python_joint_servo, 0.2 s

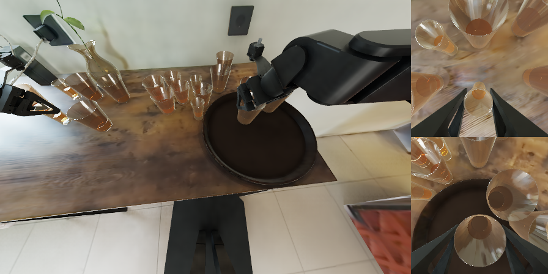R joints -86 37 92 -133 -87 -69 63, 490 -104 77, 38 18 -91, 45 -90 0, 76. L joints 113 -94 -118 92 86 -21 -60, 466 526 60, 39 -14 -91, -33 -95 0, 43. Torso joints 13. Base. Camera 216 26 327, 50 1 -86, 2 -100 0
right.servo_j([-1.508, 0.649, 1.598, -2.319, -1.515, -1.209, 1.108])
right.gripper.move(0.076)
left.servo_j([1.966, -1.647, -2.061, 1.609, 1.507, -0.360, -1.039])
left.gripper.move(0.043)
torso.move(0.013)
base.move(0.000, 0.000, 0.000)

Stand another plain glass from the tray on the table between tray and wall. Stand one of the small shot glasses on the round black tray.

right.servo_j([-1.508, 0.649, 1.598, -2.319, -1.515, -1.211, 1.108])
right.gripper.move(0.035)
left.servo_j([1.967, -1.645, -2.059, 1.608, 1.508, -0.364, -1.042])
left.gripper.move(0.000)
